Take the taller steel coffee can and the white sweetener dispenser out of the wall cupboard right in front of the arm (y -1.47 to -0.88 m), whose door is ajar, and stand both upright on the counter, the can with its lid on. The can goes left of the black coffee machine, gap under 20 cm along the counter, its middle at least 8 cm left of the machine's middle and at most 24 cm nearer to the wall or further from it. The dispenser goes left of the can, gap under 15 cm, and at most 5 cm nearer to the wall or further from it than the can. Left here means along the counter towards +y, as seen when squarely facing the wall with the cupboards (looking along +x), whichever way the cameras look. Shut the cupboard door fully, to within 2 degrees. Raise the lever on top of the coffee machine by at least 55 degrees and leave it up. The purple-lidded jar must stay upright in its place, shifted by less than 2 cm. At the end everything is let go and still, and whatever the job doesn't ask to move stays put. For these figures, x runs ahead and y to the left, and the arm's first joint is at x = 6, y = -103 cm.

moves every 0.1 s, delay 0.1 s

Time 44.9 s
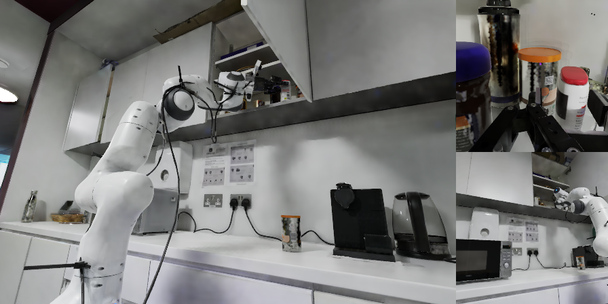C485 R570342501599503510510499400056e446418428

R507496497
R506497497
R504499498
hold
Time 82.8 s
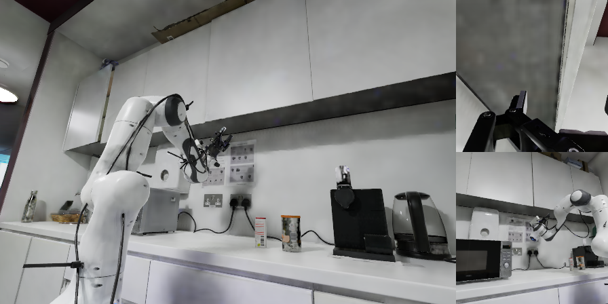C485 R498390533559421486459486410088e431415430

R497502481
R497502487
R498502493
R500502497
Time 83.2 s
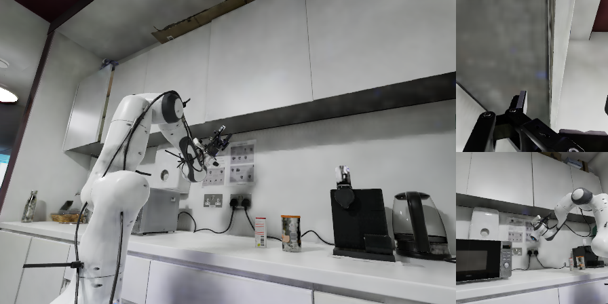C485 R497391528560422483460489409088e429414428

R502501500
R503501502
R503500502
R502500503
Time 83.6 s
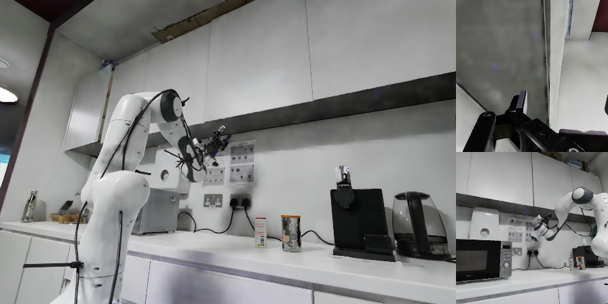C485 R497391527560421483460488409088e428414427

R501500503
R501500503
R501500503
R502500503
R502500503
R502500503
R501499503
R501499502
R500499502
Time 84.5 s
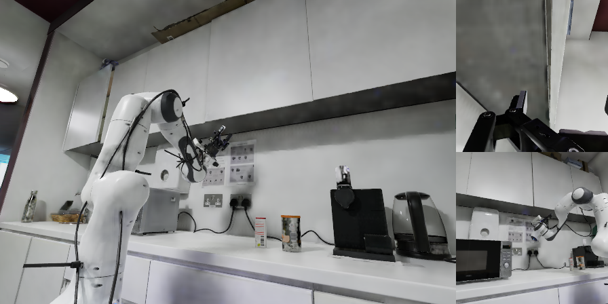C485 R497391527560422483460488409088e429414427

hold
hold
hold
hold
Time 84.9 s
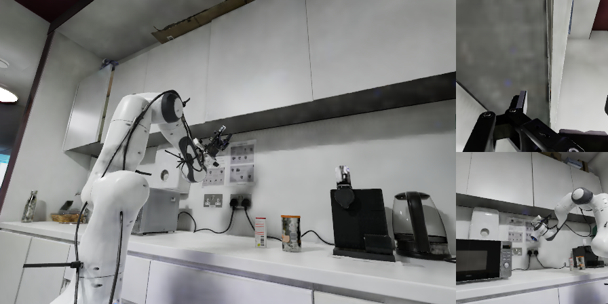C485 R497391527560422483460489409088e429414427

hold
hold
hold
hold
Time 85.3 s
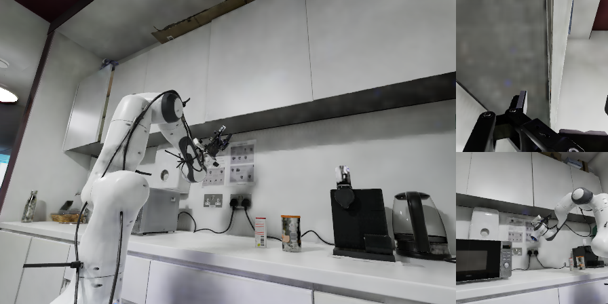C485 R497391527560422483460489409088e429414427

done
